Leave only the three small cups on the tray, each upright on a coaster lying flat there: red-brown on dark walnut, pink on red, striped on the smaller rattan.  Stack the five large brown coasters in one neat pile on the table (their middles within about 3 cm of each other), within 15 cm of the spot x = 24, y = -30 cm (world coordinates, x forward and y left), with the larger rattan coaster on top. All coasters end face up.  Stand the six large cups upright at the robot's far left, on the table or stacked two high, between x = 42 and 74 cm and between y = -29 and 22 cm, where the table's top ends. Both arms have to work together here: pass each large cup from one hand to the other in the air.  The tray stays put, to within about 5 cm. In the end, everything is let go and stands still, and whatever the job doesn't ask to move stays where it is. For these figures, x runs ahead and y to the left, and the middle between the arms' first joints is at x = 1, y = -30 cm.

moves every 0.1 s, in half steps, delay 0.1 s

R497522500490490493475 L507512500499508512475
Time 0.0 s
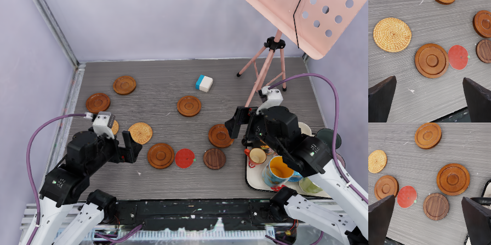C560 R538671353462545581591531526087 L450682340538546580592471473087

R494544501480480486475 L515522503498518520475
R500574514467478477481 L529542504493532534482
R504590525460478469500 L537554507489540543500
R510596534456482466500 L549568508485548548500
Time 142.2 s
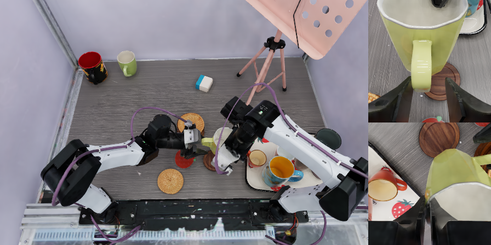C560 R535696342476597495421483559006 L515705347597523504501513401042

L506486509
L504488508
L502494504
hold
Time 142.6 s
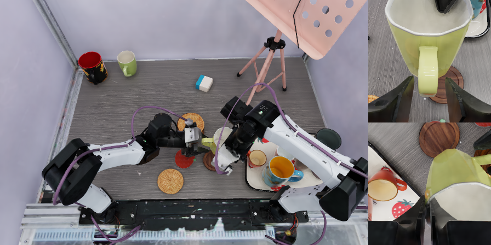C560 R535696342476597495421483559006 L516703348598521505502514401042

hold
L497504500
hold
hold
L500504497
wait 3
L498502499499500502460
L498502499499500502460
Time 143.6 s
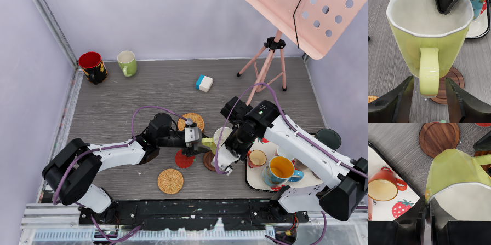C560 R535696342476597495421483559006 L516703348598521505502514401036

L498502499499500502471
L500502497499500502487
L500502497499500502486
L498502499499500502486
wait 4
R500498500501500498528
R500498500501500498528
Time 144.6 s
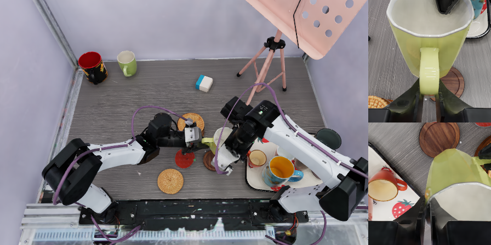C560 R535696342476597495421483559007 L516703348598521505502514401015

R500500500501500498525
L507480505507502493490
L510470507511502488490
L510470507511502488490
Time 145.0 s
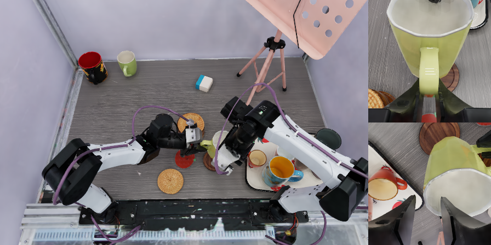C560 R535695342476597496421483559033 L514707347596527504502509400015

L511470505511502488490
L511472505511502488490
L508478503509502491490
R502480497497502500500 L505484503505502493490
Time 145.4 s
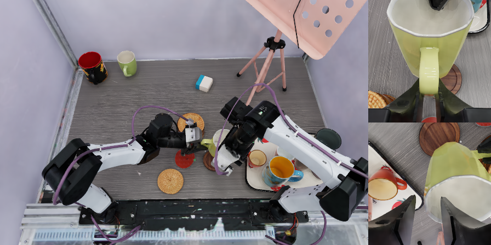C560 R535695342477597496420483558033 L515705348597524505502512401015

R505460493497504500500 L503492500
R513440489497516500500 L501496498
R523434482494528498500 L501500496
R534454483492554501500
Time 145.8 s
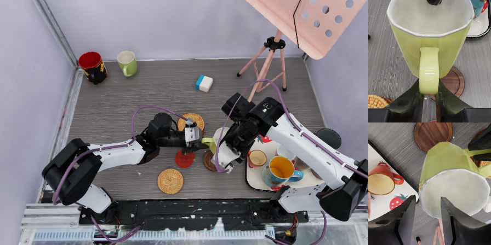C560 R535689342474597499422480560033 L516703348597522505502514401015

R540472489493576507500
R549486490493590510500 L494484505499496502490
R555490492495598511500 L489466512499492502490
R559500493495600511500 L464446530491480506490
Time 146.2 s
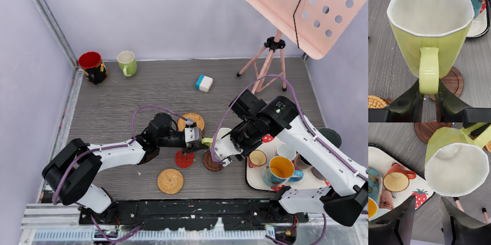C560 R540683340470595506444478580033 L516703348597522504501513401015

R558504495495600511500 L441426549487468508490
R556506498495598511500 L412410592494448501490
R554504500497598510500 L394416621501436496490
R553504501497598510500 L381450636501428496490
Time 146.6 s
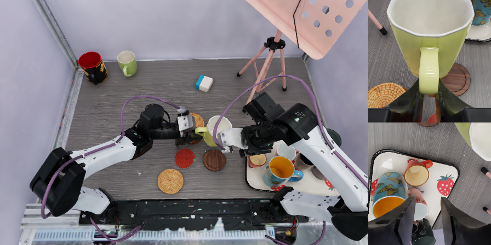C560 R548681338470594519485476596033 L508692356596521517514512402015

R552504500499598512500 L374476641498426496490
R553504501499598512500 L372488637495426497490
R553504501501596513500 L372486635497426493490
R553504501501596513500 L367482631500426493490
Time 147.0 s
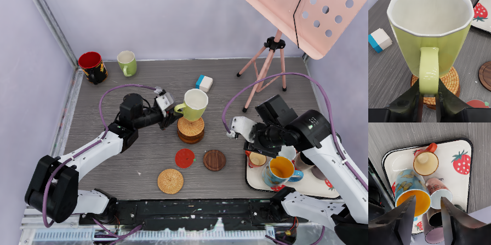C560 R557680336476592532534476591033 L487689378583521552551510414015

R552504500501596513500 L365480630503426492490
R552502500501596513500 L359480628504426491490
R553504498499596512500 L354476625507426490490
R557504496497594510500 L346470616508426489490
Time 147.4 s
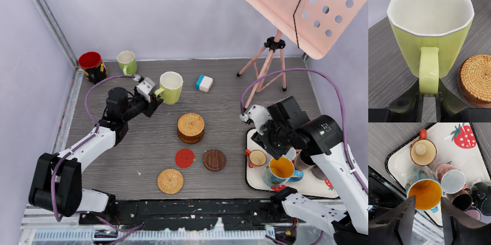C560 R563679335484590541566479572033 L470690393565520573574507433015

R556504493497594510500 L342466608511426488490
R555502495499594512500 L335464601513426489490
R555498495502594511500 L331466596513426489490
R556498498505594511500 L328462593515426489490
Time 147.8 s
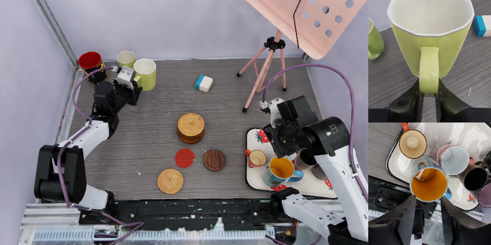C560 R570679334497589545591484537033 L448691407539519590591504460015

R556498501506594509500 L324458591518426488490
R558500502510594507500 L331462588524430490490
R559504503510596507500 L340468587529432491490
R561512504511596505500 L377502572526448494490
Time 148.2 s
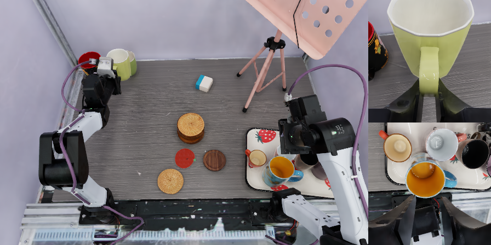C560 R577679333512589545599489495033 L424691420510515598599501490015

R563520501510596503500 L409530558522460496490
R562530500509596501500 L443548535514474498490
R562536500507594500500 L464552523506482499490
R563536501509596501500 L473528510504488501490
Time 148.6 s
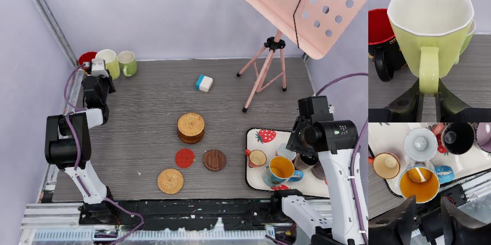C560 R584681332527588539588494453033 L413702428495514599600499505015

R563536501509594501500 L476508503503488500490
R563536501510594500500 L477492498504488501490
R563536501508594499500 L478486499507488500490
R563536501508594499500 L478486499507490500490
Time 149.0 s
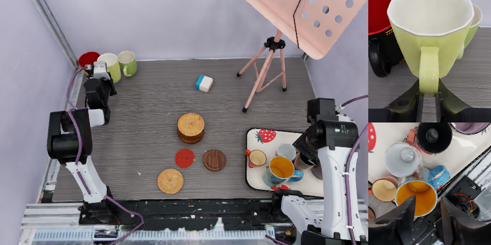C560 R591686331539588527560498420033 L413707428495516599600499505015

R564538499506594499500 L478486499507490500490
R564540497506594499500 L478486499506490502490
R563540494506594499500 L478488499506488502490
R562538493507594497500 L481490499504490501490
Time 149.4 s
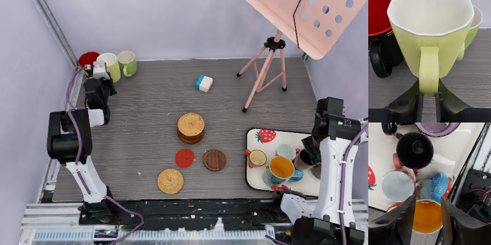C560 R599690330545589510520502402033 L412706428494515599600499506015

R563540491504594498500 L484492498504492501490
R561540487504594498500 L490496497
R560540484504596498500 L495500497
R559542483501594498500 L501502496
